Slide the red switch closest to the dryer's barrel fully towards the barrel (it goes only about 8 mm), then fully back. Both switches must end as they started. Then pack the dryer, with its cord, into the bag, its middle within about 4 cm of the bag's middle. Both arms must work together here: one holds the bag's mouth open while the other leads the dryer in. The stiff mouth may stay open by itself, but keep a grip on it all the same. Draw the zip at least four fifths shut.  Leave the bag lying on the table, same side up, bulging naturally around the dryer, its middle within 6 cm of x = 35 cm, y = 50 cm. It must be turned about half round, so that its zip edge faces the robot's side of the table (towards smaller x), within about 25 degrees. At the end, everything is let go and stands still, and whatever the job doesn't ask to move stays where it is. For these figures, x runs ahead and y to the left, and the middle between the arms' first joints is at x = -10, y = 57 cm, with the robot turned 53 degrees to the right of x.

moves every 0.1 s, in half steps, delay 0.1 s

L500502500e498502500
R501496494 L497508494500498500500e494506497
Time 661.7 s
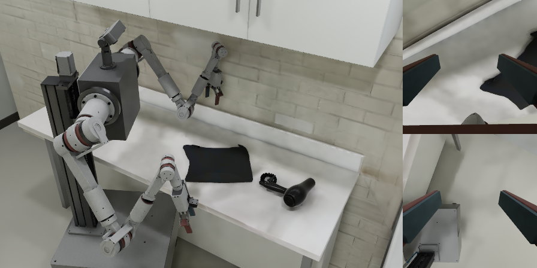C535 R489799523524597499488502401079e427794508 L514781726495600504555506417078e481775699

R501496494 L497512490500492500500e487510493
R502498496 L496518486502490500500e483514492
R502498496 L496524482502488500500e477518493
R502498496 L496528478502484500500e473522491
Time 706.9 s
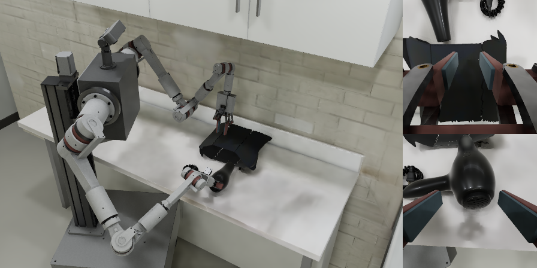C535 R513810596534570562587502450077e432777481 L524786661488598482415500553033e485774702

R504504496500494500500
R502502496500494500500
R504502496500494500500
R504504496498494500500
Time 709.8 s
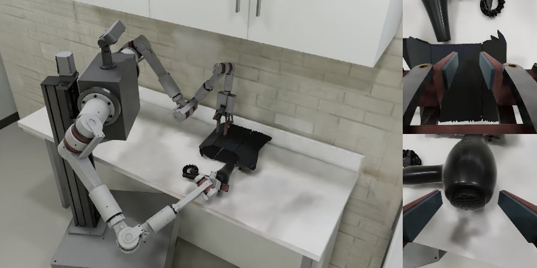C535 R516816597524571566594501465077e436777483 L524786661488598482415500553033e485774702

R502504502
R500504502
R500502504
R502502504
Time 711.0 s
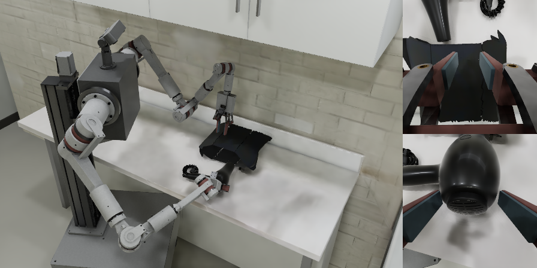C535 R517818599524571566594501465077e437778485 L524786661488598482415500553033e485774702

R500502502500498500482
R500500500500500500487
R500500500500500500487
R500500500500500500487
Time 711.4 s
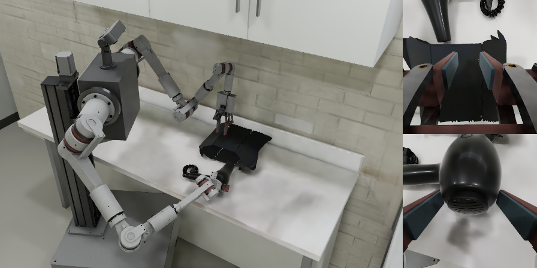C535 R517818599524571566594500466074e437778485 L524786661488598482415500553033e485774702

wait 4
L497502494502500500500e500500498
L493512477508498499500e497500492
L487526457516496496500e494502485
L477538442519496494500e492502479
L470546429523496489500e489504473
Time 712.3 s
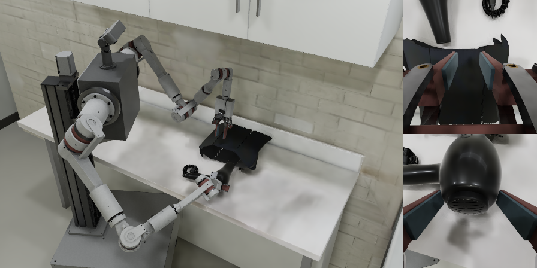C535 R517818599524571566594500466074e437778485 L521791653492599492414497550033e484774699

L465552421524496485500e486502469
L459554420522496481500e484502468
L457554422521496475500e482504466
L455552427517498474500e482502466
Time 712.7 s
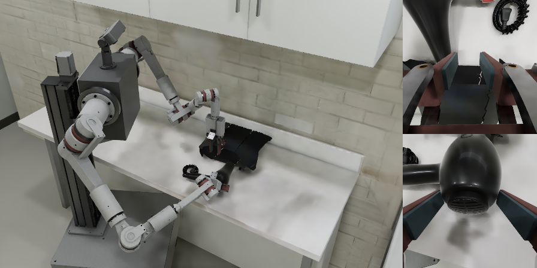C535 R517818599524571566594500466074e437778485 L514802636507599509411502545033e481774693

L458546434513500474500e482502470
L464536446509502477500e485500474
L471526461506502483500e488500481
L483516478503502490500e493500489
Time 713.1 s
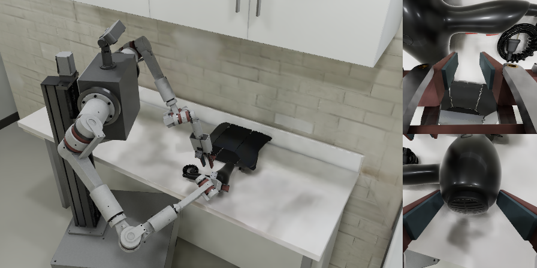C535 R517818599524571566594500466074e437778485 L506811624523596517412513546033e478775687

L493506493e498500496
hold
hold
hold
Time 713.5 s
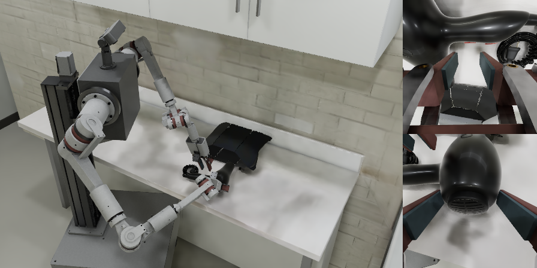C535 R517818599524571566594500466074e437778485 L505811623525595517413515546033e476775686

hold
L502510500500498500467
L504520500500498500467
L502516502500500500480
L502516502
